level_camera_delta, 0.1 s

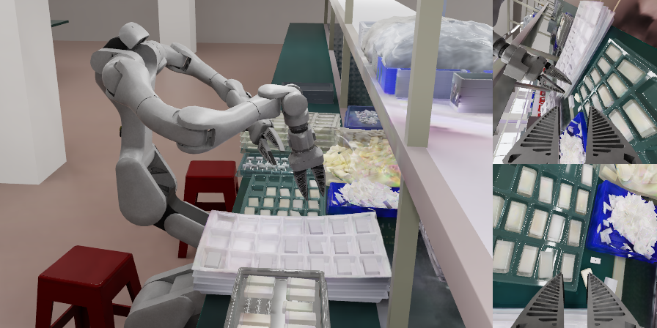R 211 703 1656, 24 95 20, 96 -26 8, 42. L 105 651 1872, 41 38 -83, -40 89 22, 53. Camera 808, 0 34 94, 100 0 0

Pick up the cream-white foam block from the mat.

R570517481478471511501 L529495468517523486492
